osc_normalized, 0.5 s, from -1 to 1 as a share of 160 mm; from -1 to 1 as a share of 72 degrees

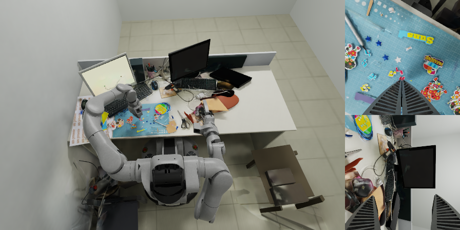R 439 -240 286, 94 2 -33, 33 2 94, 119. L 542 239 36, 1 -1 -100, -49 87 -1, 0. Camera -189 -26 1308, 50 -1 -87, -4 -100 -2

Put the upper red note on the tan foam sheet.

[0.000, 0.000, 0.000, 0.000, 0.000, 0.000, -0.98, 0.000, 0.001, -0.109, 0.000, 0.000, 0.000, 1.00]
